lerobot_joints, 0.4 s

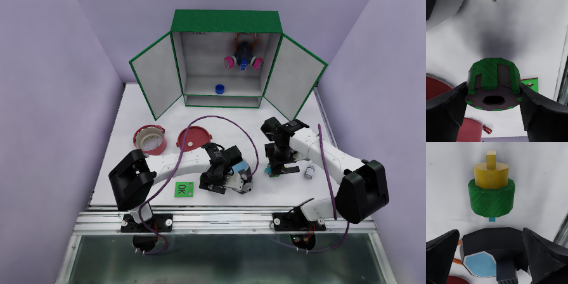R joints 26 83 61 -72 13 112, 212 -207 90, 2 -23 -97, -100 -8 0, 81. L joints -62 99 69 -57 0 44, 159 60 59, 1 -4 -100, -96 27 -3, 62. Camera -107 37 850, 49 0 -87, -1 -100 0
{"right_j1.pos": 25.6, "right_j2.pos": 82.9, "right_j3.pos": 60.9, "right_j4.pos": -72.1, "right_j5.pos": 12.8, "right_j6.pos": 112.0, "right_grip.pos": 99, "left_j1.pos": -62.1, "left_j2.pos": 99.0, "left_j3.pos": 68.8, "left_j4.pos": -56.8, "left_j5.pos": -0.4, "left_j6.pos": 43.6, "left_grip.pos": 76}

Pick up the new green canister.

{"right_j1.pos": 25.0, "right_j2.pos": 83.0, "right_j3.pos": 60.7, "right_j4.pos": -72.3, "right_j5.pos": 13.8, "right_j6.pos": 112.3, "right_grip.pos": 99, "left_j1.pos": -62.3, "left_j2.pos": 101.3, "left_j3.pos": 66.2, "left_j4.pos": -54.5, "left_j5.pos": -0.8, "left_j6.pos": 42.8, "left_grip.pos": 26}
